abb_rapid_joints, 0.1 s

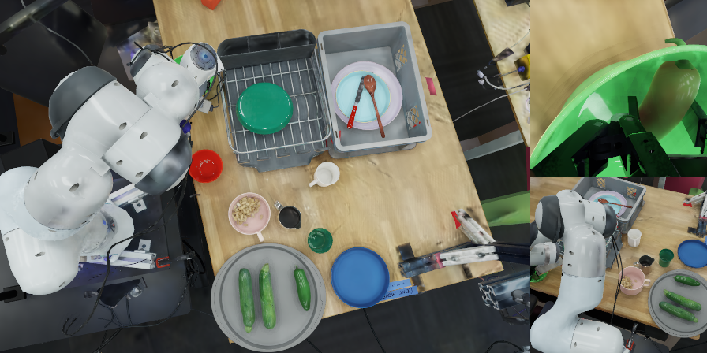R joints 11 45 36 -129 -4 164 -24, 268 443 31, -33 27 -91, -84 36 41, 40. Camera 442 -86 1114, 3 15 -99, 98 -18 0
MoveAbsJ [10.7,45.2,35.9,-129.3,-4.0,163.8,-23.7], vmax, fine, tool0;
g_MoveTo 39.8;

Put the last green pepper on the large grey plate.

MoveAbsJ [11.3,45.7,35.5,-128.7,-3.9,163.9,-23.8], vmax, fine, tool0;
g_MoveTo 23.1;
